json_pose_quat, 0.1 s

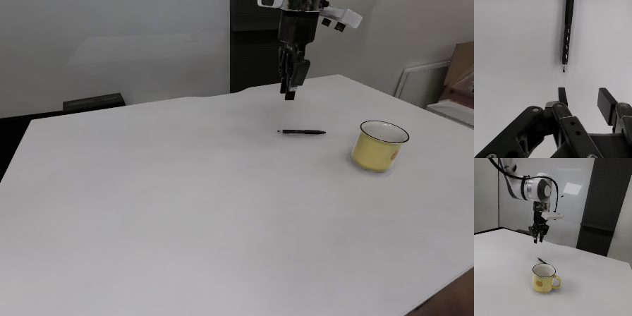R 691 -15 128, 0 0 -100, -94 33 0, 39. Camera 260 346 341, 70 -37 -61, -45 -89 2
{"arm": {"position": [0.691, -0.015, 0.128], "rotation": [0.000, -0.578, 0.816, -0.001], "gripper": 0.039}}

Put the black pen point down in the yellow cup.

{"arm": {"position": [0.692, -0.020, 0.110], "rotation": [0.000, -0.572, 0.821, -0.001], "gripper": 0.038}}
